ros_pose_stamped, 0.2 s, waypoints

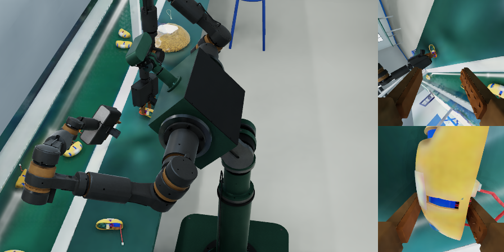R 426 -338 25, -1 4 -100, 38 92 3, 36. L 454 9 194, -20 -76 -62, 50 46 -73, 36. Base. Camera -47 1417 1331, 13 -78 -61, -99 -16 0
right_pose: {position: {x: 0.4256, y: -0.3377, z: 0.0249}, orientation: {x: -0.193, y: -0.981, z: -0.019, w: 0.008}}
right_gripper: {position: 0.0363}
left_pose: {position: {x: 0.4545, y: 0.0089, z: 0.1940}, orientation: {x: 0.280, y: 0.855, z: -0.436, w: 0.027}}
left_gripper: {position: 0.0363}
base: {forward: 0.0000, left: 0.0000, turn_left: 0.000}

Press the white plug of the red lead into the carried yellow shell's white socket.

right_pose: {position: {x: 0.4260, y: -0.3380, z: 0.0224}, orientation: {x: -0.194, y: -0.981, z: -0.019, w: 0.008}}
right_gripper: {position: 0.0293}
left_pose: {position: {x: 0.4539, y: 0.0095, z: 0.1930}, orientation: {x: 0.294, y: 0.849, z: -0.437, w: 0.030}}
left_gripper: {position: 0.0362}
base: {forward: 0.0000, left: 0.0000, turn_left: 0.001}
